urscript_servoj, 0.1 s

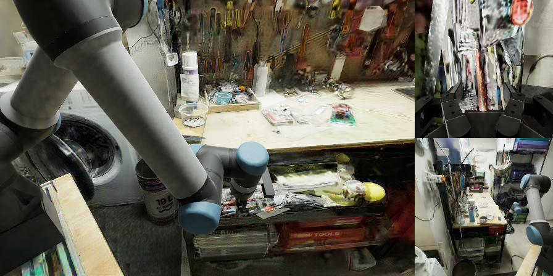R joints -229 -41 104 -149 -71 -12, 543 -296 -145, 21 27 -94, -57 -75 -34, 59. Camera 163 -582 414, 55 63 -54, 75 -67 -2
servoj([-3.9999, -0.7097, 1.8226, -2.6085, -1.2312, -0.2158])
rq_move(77)

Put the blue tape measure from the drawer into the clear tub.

servoj([-3.9999, -0.7359, 1.8283, -2.5882, -1.2312, -0.2158])
